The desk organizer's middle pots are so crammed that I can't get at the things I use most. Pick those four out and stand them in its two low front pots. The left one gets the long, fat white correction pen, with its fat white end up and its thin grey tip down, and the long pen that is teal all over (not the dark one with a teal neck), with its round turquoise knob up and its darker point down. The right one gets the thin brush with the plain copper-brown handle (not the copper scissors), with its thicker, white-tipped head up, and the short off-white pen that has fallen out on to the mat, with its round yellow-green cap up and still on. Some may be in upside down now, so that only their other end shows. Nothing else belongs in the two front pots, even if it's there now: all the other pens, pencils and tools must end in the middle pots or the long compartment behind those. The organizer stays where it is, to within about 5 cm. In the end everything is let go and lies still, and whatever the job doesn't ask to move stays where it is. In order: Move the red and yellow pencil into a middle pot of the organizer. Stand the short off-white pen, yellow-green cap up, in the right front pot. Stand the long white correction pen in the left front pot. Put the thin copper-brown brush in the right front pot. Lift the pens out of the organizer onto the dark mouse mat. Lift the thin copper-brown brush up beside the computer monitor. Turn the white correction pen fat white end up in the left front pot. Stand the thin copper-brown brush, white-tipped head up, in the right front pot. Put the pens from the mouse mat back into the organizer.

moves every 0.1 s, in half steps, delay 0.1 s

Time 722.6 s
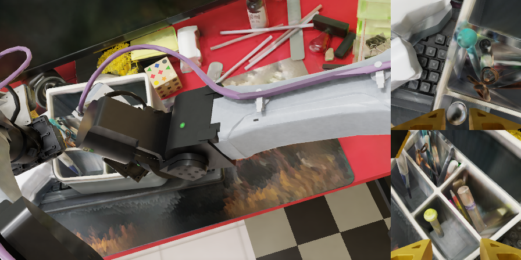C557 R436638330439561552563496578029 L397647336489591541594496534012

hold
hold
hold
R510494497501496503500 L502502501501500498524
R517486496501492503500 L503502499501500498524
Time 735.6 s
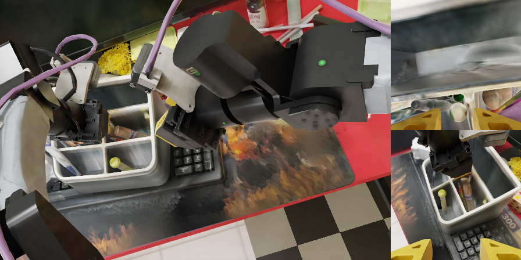C557 R458619325420552529533497594029 L415650347497591542599509487018

L501494498
L501494496
L501494496
L501494496500500500482
L501494496500500500482
L501494496500500500490
L501494496500500500490
L501494496500500500490
L501494496
L501494496
L501494496
L501494496
L501494496
L501494496
L501494498
L501494498
L501494498
L500494500
L500494500
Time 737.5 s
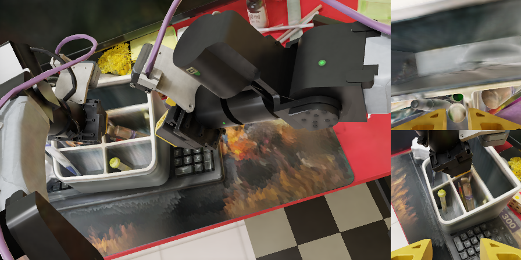C557 R458619325420552529533497594029 L415650347497591542599509487011

hold
hold
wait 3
L500496500
L499492502
L498482499
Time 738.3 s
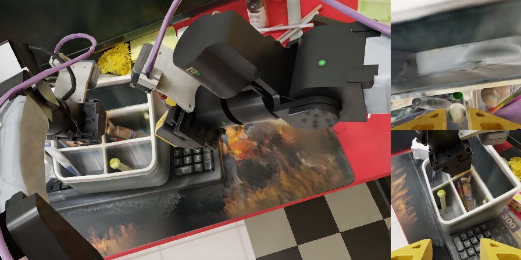C557 R458619325420552529533497594029 L416649347497591542599509487011

L498472499503500499490
L500456500505500498490
L502444501506500496490
L503428503508500495490
L505420504509500493490
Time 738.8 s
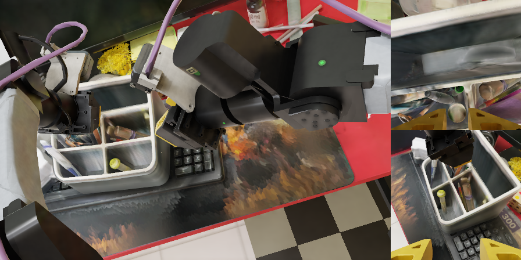C557 R458619325420552529533497594029 L415640347496590543599510487011

L507416503510502491490
L508414501509502488490
L508416501507502488490
L508418501503502486490
L519436496497504486490
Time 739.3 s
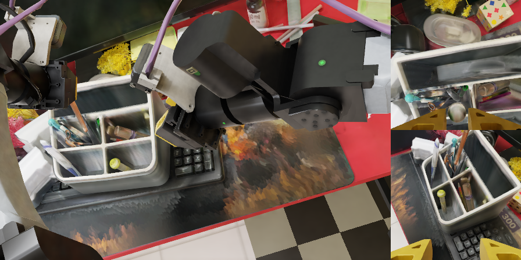C557 R458619325420552529533497594029 L416618347496586552599512488011

L524454494492506486490
L543488482486510486490
L559506475484516485490
L571536471483520487490
L573544472489520489490
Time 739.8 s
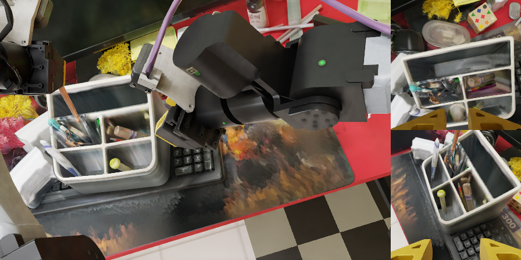C557 R458619325420552529533497594029 L421610343501588547598508483011

L568548473492518493490
L545536483496512494490
L532536495498510495490
L523540502498506495490
L525542503498508495490
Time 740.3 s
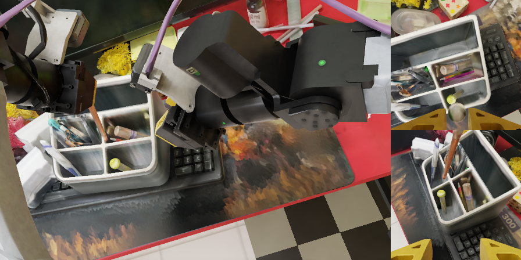C557 R458619325420552529533497594029 L431616337506590542597505475011

L522534509501506496490
L516526515505506498490
L513520518507504498490
L509520521507502498490
L509522521507502498490
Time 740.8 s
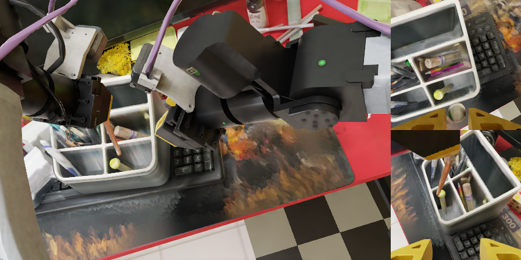C557 R458619325420552529533497594029 L434620334509591540596504471011

L510524519505502498490
L510522519
L507518522507502498490
L502514522507500498490
L500512523506500500490
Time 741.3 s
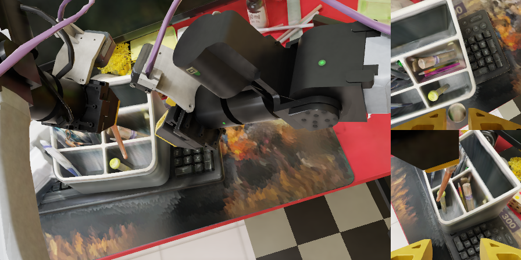C557 R458619325420552529533497594029 L436622333509592539595503470011

L500510523
L500510523
L500510523
L498510521
L498506516
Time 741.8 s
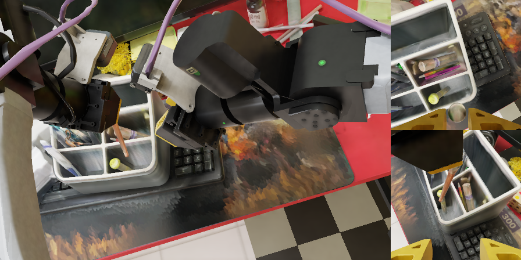C557 R458619325420552529533497594029 L436623335509591540595504470011

L498504512
L500502506
L501504503
L502504501
hold
